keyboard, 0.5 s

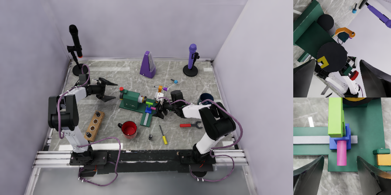R 88 931 454, -84 51 21, 26 2 97, 63. L -175 854 545, 77 51 39, 18 -76 63, 83. Camera 978, 3 86 51, 100 -3 0

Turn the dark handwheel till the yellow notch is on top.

R> f1 s1
